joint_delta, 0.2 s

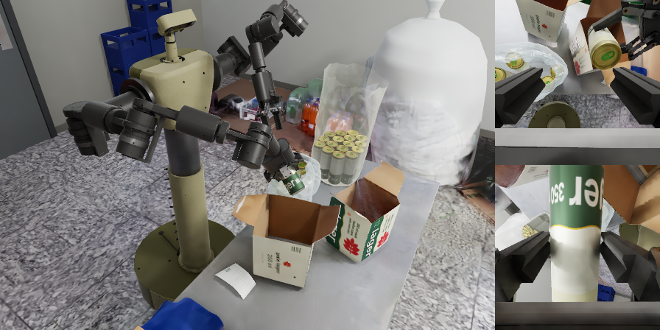R joints 9 83 139 39 -11 67 43, 521 -45 317, -7 63 -77, -57 -66 -49, 56. L joints -49 85 16 -89 66 -62 94, 417 45 401, 46 -27 -85, 1 -95 31, 75. Camera 935 -886 982, -46 68 -56, 83 56 0

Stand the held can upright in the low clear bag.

R508498500519516494551485 L489495496489509509480502
